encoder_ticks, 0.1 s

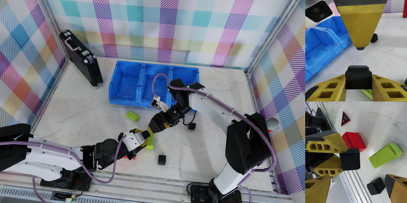R joints 32 97 73 -62 -45 -12, 205 -38 149, -34 62 -71, 58 -45 -68, 71. L joints -71 74 13 44 -26 8, 175 11 130, 68 -68 -27, -73 -64 -25, 31. Camera -128 -44 833, 57 4 -82, 10 -99 2
2414,3156,2882,1340,1538,1906,71,1236,2886,2195,2547,1754,2137,31

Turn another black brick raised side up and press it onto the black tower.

2415,3150,2878,1356,1506,1902,72,1236,2886,2196,2547,1754,2137,24
